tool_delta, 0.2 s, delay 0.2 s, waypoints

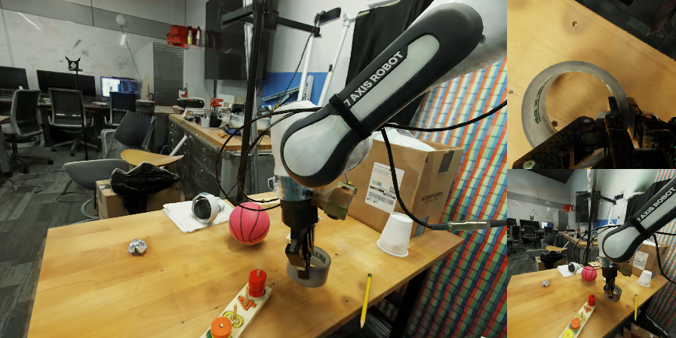R 145 349 434, 22 97 -13, -46 -1 -89, 9. Camera 418, 3 30 95, 99 -10 0

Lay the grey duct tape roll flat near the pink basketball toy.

R465463495506501483491
